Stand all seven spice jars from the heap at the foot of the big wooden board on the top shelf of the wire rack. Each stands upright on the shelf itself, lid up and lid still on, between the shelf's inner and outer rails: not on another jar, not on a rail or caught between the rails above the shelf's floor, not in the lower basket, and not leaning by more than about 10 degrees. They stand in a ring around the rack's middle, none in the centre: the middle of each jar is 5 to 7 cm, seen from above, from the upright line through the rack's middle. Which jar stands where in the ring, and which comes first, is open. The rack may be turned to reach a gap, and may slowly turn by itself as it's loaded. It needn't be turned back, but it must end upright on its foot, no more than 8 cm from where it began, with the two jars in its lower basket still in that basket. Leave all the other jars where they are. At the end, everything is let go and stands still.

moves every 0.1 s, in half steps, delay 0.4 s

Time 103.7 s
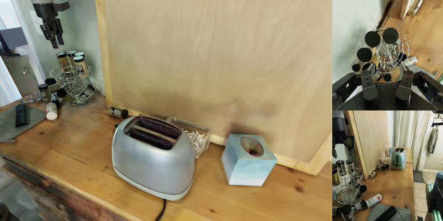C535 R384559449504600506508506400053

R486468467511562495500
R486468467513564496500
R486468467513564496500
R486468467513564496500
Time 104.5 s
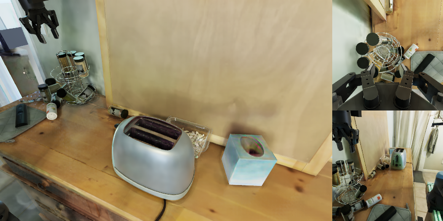C535 R381552442513599511458515411053

R489476472509548496500
R492484479505532497500
R494492487504518498500
R496496491502508499500
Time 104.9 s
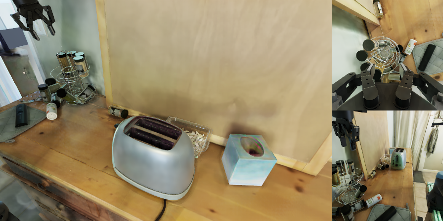C535 R379547438518598512434521428053

R497496495
R499498494
R500498496
hold
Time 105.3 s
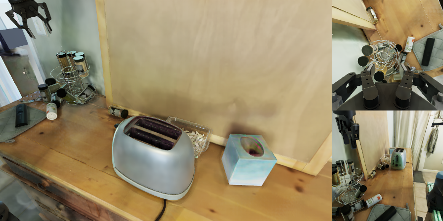C535 R378546436520597511425523438053

hold
hold
hold
hold
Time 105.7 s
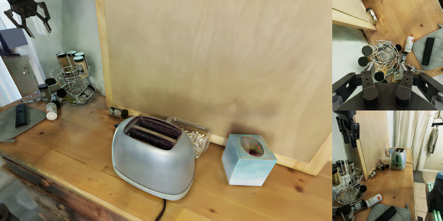C535 R378545436521597512425523439053

R517512503500508500500
R566538508504524500500
R637576511508552498500
R719622502513582498500
R695608498513572498500
R752642473514594497500
R692610473512572497500
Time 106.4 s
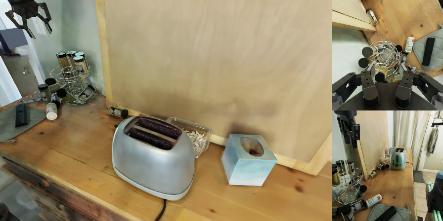C535 R382547436521597511422524443053

R743642437515592495500
R687610445512572497500
R733642402515594495500
R678610418512574497500
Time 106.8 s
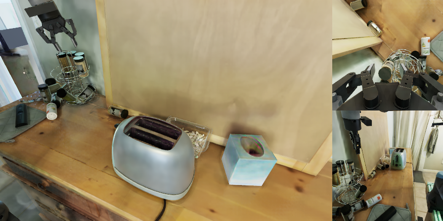C535 R408562435525596509407527474053

R712638373514592493500
R659606396513572494500
R678626358514586493500
R674632333515592490500
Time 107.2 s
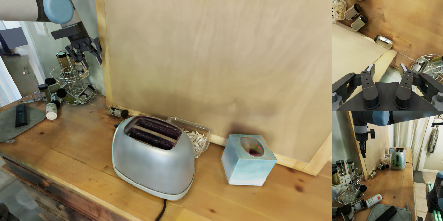C535 R430575428529596505404529503053

R637606362512574492500
R620600359512570492500
R590578387508554494500
R561554419507538496500
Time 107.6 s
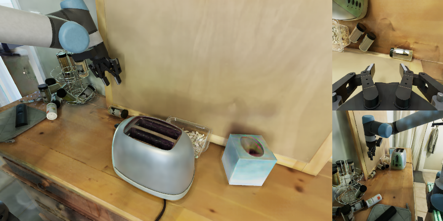C535 R452589415532595500412530536053

R537536449504524498500
R520520472502514499500
R511512486502508499500
R506508495
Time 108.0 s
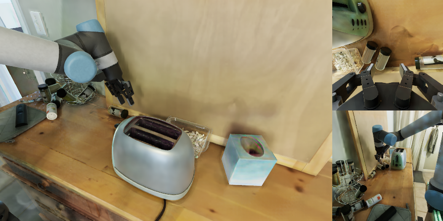C535 R468602397535594494429530563053

R505506497
R504504498
hold
hold
